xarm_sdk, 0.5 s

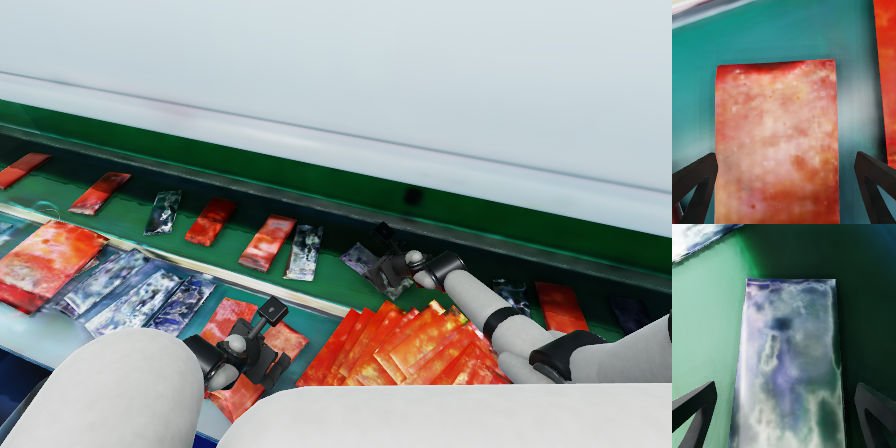R 583 -51 28, 50 50 -71, 71 -70 0, 89. L 355 194 39, 38 -31 -87, -63 -78 1, 89. Base. Camera 65 60 720, 70 0 -72, -1 -100 0
right.set_servo_cartesian([582.9, -51.2, 28.1, -180.0, -44.9, 45.4])
right.set_gripper_position(841)
left.set_servo_cartesian([355.2, 194.2, 38.6, 179.5, -29.4, -38.5])
left.set_gripper_position(843)
base.move(0.0, 0.0, 0.0)

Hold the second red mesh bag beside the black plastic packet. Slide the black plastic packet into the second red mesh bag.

right.set_servo_cartesian([583.9, -49.9, 15.7, -180.0, -45.1, 45.5])
left.set_servo_cartesian([355.8, 195.6, 24.7, 179.8, -29.5, -38.4])
